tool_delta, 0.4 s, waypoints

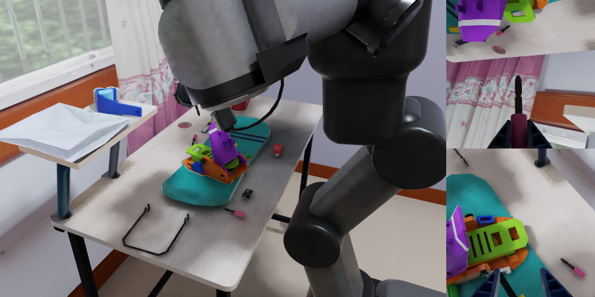R 8 377 1016, -59 73 -34, -56 -7 83, 33. L -70 335 823, -21 67 71, -80 29 -52, 12. Camera 601, 0 50 87, 100 0 0

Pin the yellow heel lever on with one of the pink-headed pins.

R366543535485504524501 L509546461531539506488
